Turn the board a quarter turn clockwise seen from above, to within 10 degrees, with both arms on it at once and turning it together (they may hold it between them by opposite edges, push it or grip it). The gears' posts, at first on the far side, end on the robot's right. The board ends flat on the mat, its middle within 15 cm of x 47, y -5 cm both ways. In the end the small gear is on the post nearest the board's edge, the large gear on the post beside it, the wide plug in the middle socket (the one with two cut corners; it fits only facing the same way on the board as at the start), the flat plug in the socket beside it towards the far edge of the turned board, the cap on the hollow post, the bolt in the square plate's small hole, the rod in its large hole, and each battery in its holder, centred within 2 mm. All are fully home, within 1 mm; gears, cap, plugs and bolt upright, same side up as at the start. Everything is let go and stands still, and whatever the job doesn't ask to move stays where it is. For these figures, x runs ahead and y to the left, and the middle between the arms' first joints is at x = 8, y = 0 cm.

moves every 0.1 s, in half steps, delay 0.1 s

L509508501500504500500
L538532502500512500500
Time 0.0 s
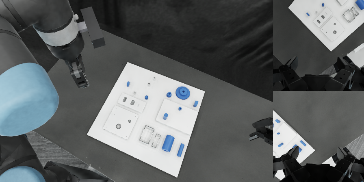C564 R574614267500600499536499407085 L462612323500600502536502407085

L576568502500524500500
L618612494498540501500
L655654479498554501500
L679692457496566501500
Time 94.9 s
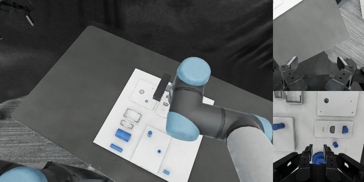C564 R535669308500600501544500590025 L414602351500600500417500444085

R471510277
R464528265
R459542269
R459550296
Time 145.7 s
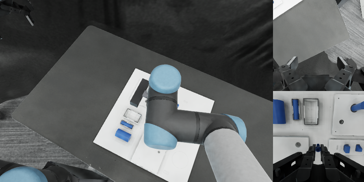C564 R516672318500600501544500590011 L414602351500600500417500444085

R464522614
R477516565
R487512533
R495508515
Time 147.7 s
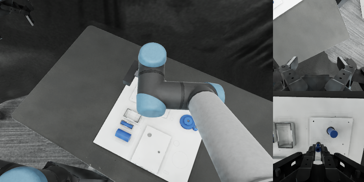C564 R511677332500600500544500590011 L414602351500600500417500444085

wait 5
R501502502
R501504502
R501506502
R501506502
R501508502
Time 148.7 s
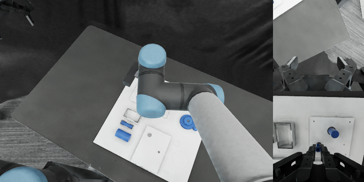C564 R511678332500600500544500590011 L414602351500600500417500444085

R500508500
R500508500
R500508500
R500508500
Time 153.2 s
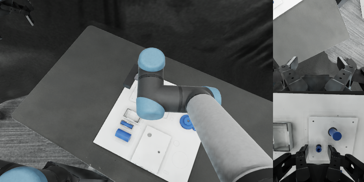C564 R512682332500600500544500590044 L414602351500600500417500444085

R486446480
R472424457
R473432459
R478448466
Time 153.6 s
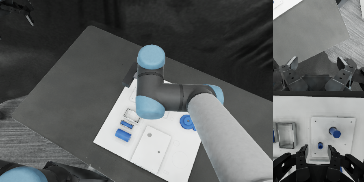C564 R510675330500600500544500590044 L414602351500600500417500444085

R484470476
R490484487
R494494491
R496498495
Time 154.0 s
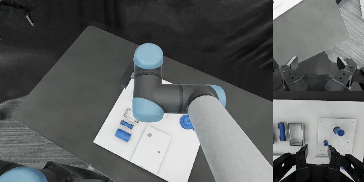C564 R508672327500600500544500590044 L414602351500600500417500444085

hold
hold
hold
hold
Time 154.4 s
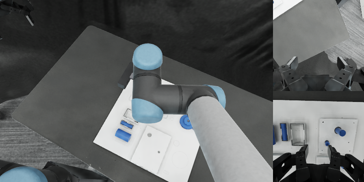C564 R508671326500600500544500590044 L414602351500600500417500444085

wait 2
R471504464
R409510379
R357518294
R372516310
R385516309
R426512368
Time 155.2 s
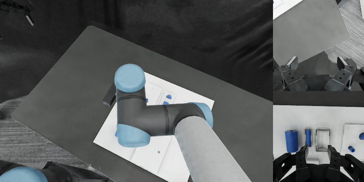C564 R493674306500600500544500590044 L414602351500600500417500444085

R455506415
R476502451
R488500477
R496498489
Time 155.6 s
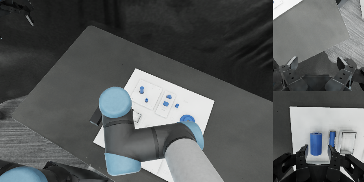C564 R488675296500600500544500590044 L414602351500600500417500444085

R498498494
hold
hold
hold
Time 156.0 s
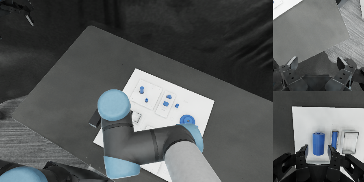C564 R487674295500600500544500590044 L414602351500600500417500444085

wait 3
R501518504
R501550504
R501566502
R500560500
R502544499
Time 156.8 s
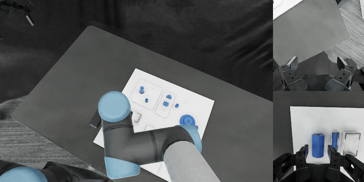C564 R487679296500600501544499590044 L414602351500600500417500444085

R502528499
R501516497
R501510497
R501506497
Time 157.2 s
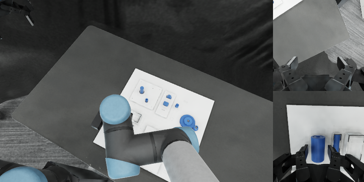C564 R487682296500600501544499590044 L414602351500600500417500444085

R502504499
hold
hold
hold
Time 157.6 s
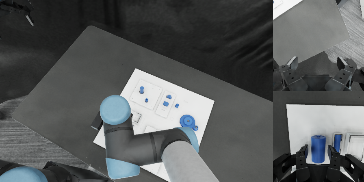C564 R488683295500600500544500590044 L414602351500600500417500444085

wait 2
R500498500500500500460
R500498500500500500460
R500498500500500500460
hold
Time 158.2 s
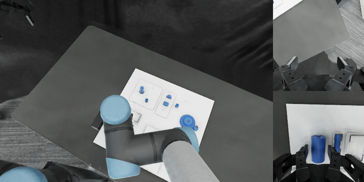C564 R488683295500600500544500590032 L414602351500600500417500444085

R498498501500500500468
R500494500500500500469
R498494501500500500469
R498494501500500500469
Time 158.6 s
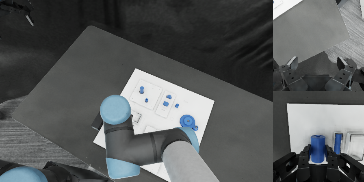C564 R488683295500600500544500590031 L414602351500600500417500444085

R499494503
R499496503
R499496503
R499496503
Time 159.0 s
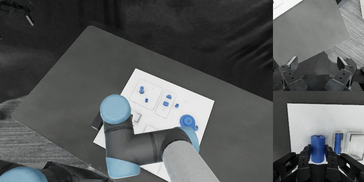C564 R488682295500600500544500590031 L414602351500600500417500444085

hold
hold
R500494500
R500488500
R500478500
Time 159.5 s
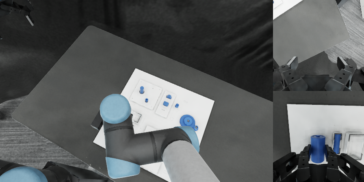C564 R488681295500600500544500590031 L414602351500600500417500444085

R499468498
R506454515
R514444529
R514452529
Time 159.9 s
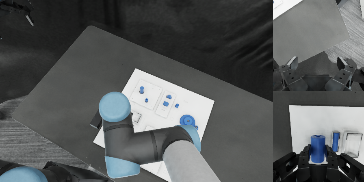C564 R488677296500600500544500590031 L414602351500600500417500444085

R512466523
R508480514
R505492507
R503496503
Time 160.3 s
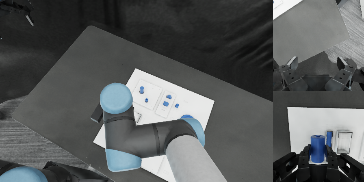C564 R489673299500600500544500590031 L414602351500600500417500444085

hold
hold
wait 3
R513502533
R543504597
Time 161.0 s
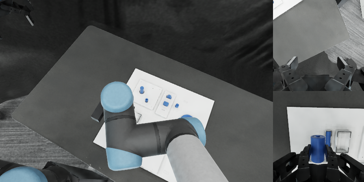C564 R489673299500600500544500590031 L414602351500600500417500444085

R560508629
R554508614
R541508581
R525506546
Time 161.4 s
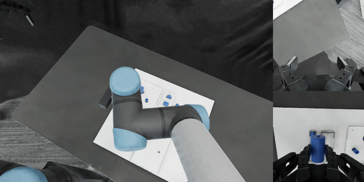C564 R495673313500600500544500590031 L414602351500600500417500444085

R513506521
R506506509
R501504504
R500504500
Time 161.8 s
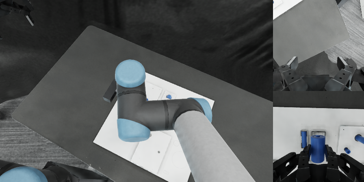C564 R497673315500600500544500590031 L414602351500600500417500444085

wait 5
R499506498
R499514498
R499520498
R497518499
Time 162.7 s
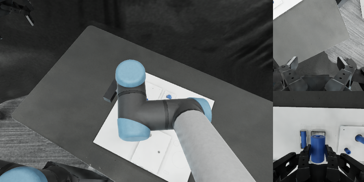C564 R497674315500600500544500590031 L414602351500600500417500444085

R497514499
R497508499
R499504498
hold
